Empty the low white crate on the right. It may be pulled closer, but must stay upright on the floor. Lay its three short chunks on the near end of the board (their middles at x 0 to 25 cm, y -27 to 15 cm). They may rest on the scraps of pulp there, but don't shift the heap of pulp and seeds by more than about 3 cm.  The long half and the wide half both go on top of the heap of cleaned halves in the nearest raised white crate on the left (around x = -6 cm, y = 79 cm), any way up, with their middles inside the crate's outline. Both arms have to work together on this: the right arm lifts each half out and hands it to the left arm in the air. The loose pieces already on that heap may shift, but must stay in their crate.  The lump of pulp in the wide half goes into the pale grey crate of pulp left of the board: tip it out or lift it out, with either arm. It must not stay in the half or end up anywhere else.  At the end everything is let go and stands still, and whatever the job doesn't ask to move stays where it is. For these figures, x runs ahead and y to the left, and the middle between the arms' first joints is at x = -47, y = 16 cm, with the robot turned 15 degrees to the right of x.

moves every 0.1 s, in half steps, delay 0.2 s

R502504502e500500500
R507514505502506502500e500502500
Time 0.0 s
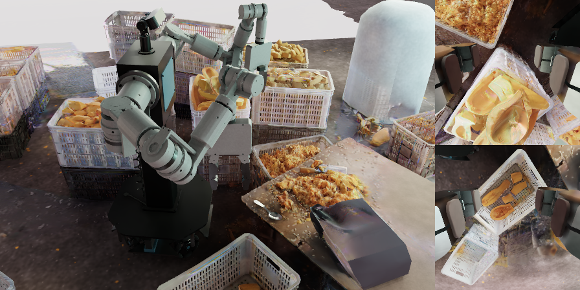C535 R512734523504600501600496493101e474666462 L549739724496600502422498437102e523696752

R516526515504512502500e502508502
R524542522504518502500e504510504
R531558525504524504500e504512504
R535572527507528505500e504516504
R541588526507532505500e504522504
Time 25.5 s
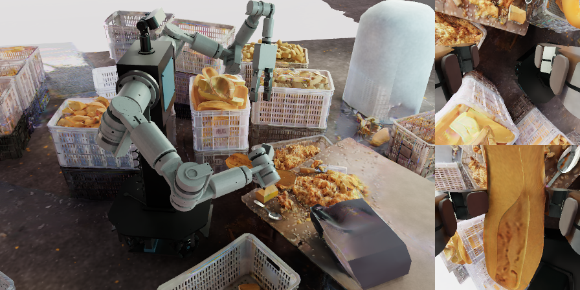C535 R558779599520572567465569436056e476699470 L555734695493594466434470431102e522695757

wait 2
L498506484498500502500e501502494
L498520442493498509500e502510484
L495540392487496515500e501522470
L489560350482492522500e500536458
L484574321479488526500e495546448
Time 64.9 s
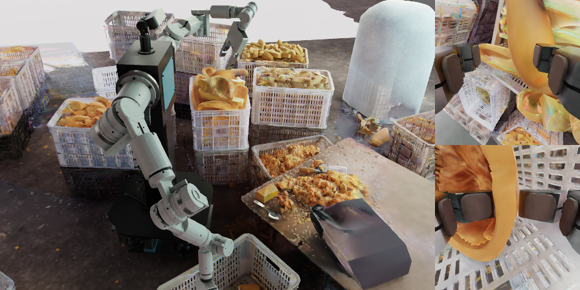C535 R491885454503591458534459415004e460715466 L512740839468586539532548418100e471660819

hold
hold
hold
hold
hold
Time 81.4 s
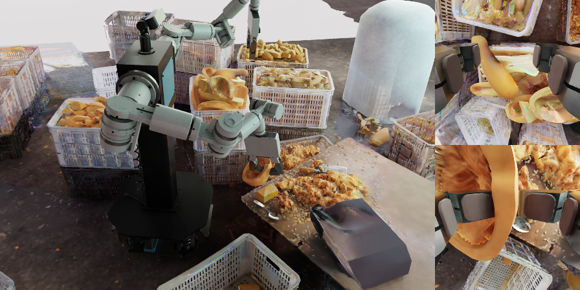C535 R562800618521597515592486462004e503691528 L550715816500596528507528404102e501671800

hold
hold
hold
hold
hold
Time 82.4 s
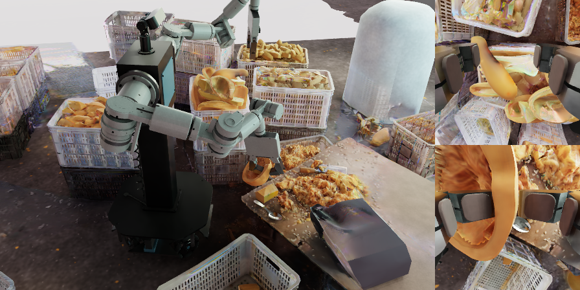C535 R562800618521597515592486462004e503691528 L550715815500596528507527404102e501671799

hold
hold
hold
hold
L511508487500506502500e507502493
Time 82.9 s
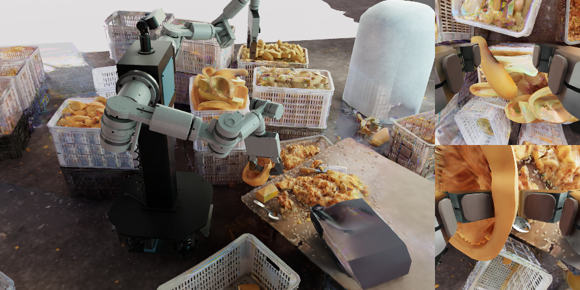C535 R562800618521597515592486462004e503691528 L550715815500596528507527404102e502672798

L541530452498520504500e525514473
L580562398497538508500e547528447
L607592343493556511500e560542422
L615618285491570511500e570556397
L606636234489580511500e568566375
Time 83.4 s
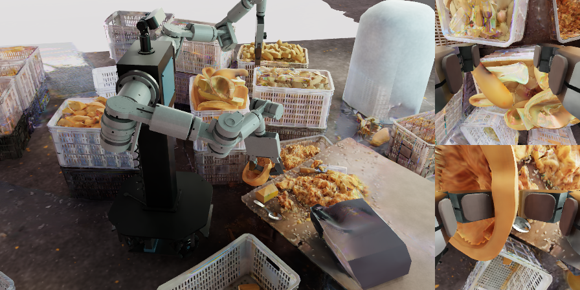C535 R562800618521597515592486462004e503691528 L566726795503597524480525405100e509676788

L582644192487588513500e562570353
L535586312493552509500e533540408
L514582294490554505500e523542405
L504608194482578506500e522556361
L487576286488552505500e514540400
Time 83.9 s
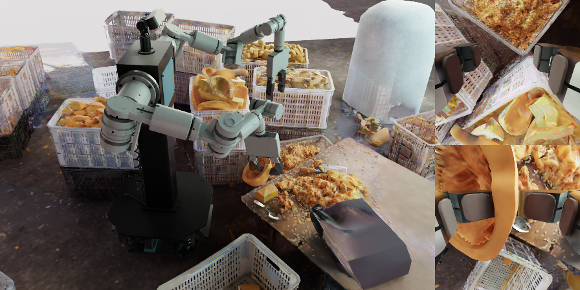C535 R562800618521597515592486462004e503691528 L585754734508599512426514434102e522690758

L465560294488550503500e502534403
L443570216482570502500e497540370
L412564199480572502500e488538360
L406542246482560500500e482528383
L419522309486544499500e481518411
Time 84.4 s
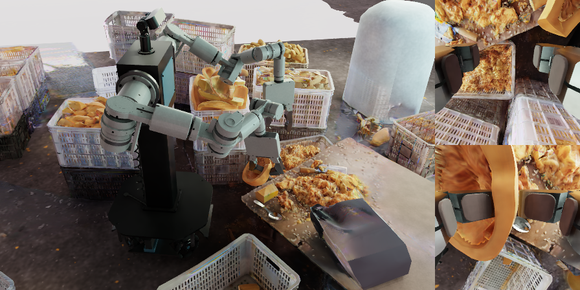C535 R562800618521597515592486462004e503691528 L574774661506600492401505489099e524700730

L449508391490526499500e487508449
L480504460496510500500e494504480
L495502494
hold
hold
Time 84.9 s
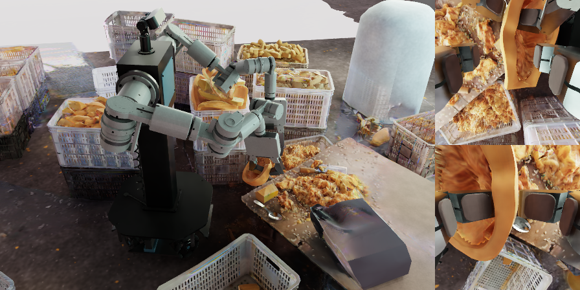C535 R562800618521597515592486462004e503691528 L563778635504599484401506510102e521703715

hold
hold
hold
hold
hold
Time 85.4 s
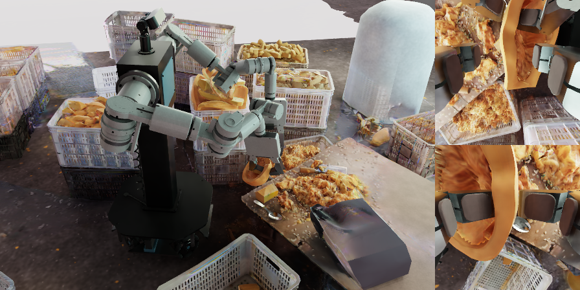C535 R562800618521597515592486462004e503691528 L563778635504599484401506510102e521703715

hold
hold
hold
hold
hold
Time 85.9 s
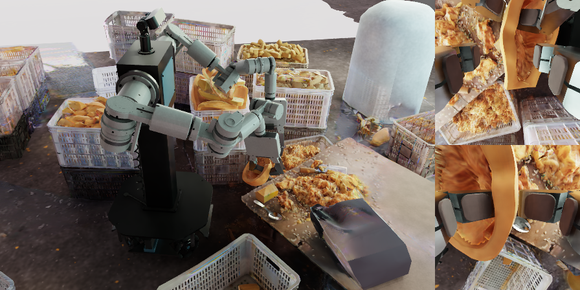C535 R562800618521597515592486462004e503691528 L563778635504599484401506510099e521703715

hold
hold
hold
hold
hold
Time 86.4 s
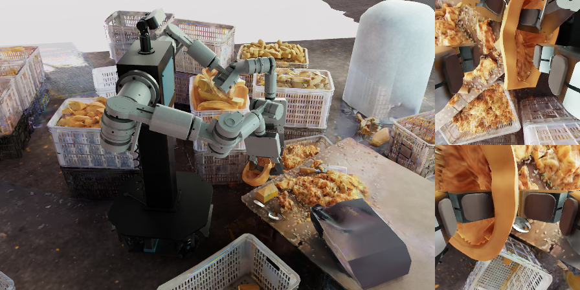C535 R562800618521597515592486462004e503691528 L563778635504599484401506510102e521703715

hold
hold
hold
hold
hold
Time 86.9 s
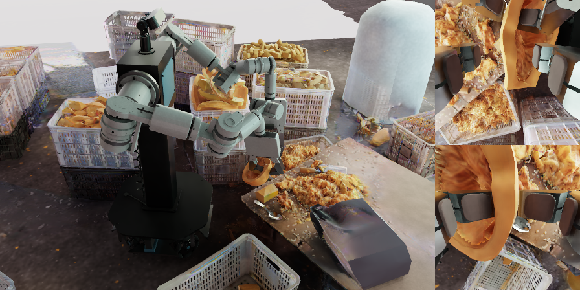C535 R562800618521597515592486462004e503691528 L563778635504599484401506510102e521703715

hold
hold
hold
hold
hold
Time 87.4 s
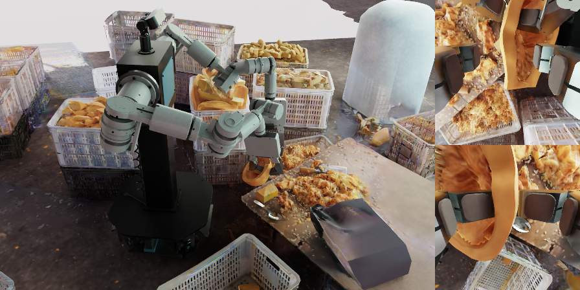C535 R562800618521597515592486462004e503691528 L563778635504599484401506510099e521703715

hold
hold
hold
hold
hold
